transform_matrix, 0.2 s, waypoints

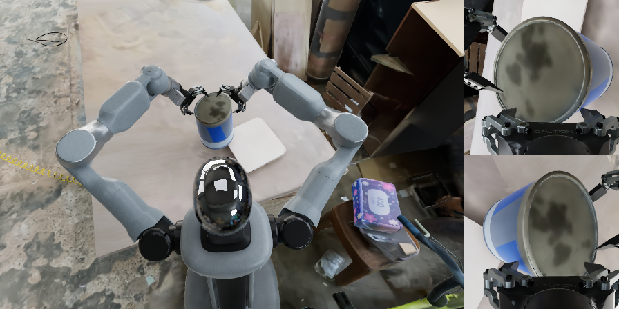R 600 -24 1075, 30 51 -81, 47 66 59, 101. L 604 81 1072, 30 -49 -82, -48 66 -58, 101. Camera -190 -9 1937, 52 -3 -86, -7 -100 -1
right matrix: -0.830 0.473 0.296 0.600 0.556 0.659 0.507 -0.024 0.045 0.585 -0.810 1.075; gripper: 0.101
left matrix: -0.826 -0.476 0.301 0.604 -0.562 0.664 -0.493 0.081 0.035 -0.576 -0.816 1.072; gripper: 0.101

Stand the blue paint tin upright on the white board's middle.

right matrix: -0.831 0.461 0.312 0.591 0.554 0.639 0.534 -0.036 0.047 0.616 -0.786 1.091
left matrix: -0.860 -0.427 0.280 0.592 -0.508 0.659 -0.555 0.025 0.053 -0.619 -0.784 1.092
